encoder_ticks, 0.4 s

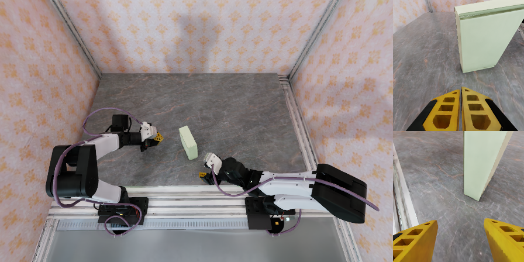R joints 62 69 10 25 3 1, 151 -38 59, 43 72 -55, 86 -51 1, 58. L joints 4 86 34 -10 61 64, 277 162 94, 24 -87 -44, -97 -23 -8, 0. Camera -111 2 851, 49 0 -87, 0 -100 0
2754,2830,2167,2334,2078,2057,58,2093,3027,2441,1934,2739,2777,0

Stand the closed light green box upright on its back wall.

2896,2957,2183,2513,2397,2189,72,2103,3051,2463,1826,2759,2847,0
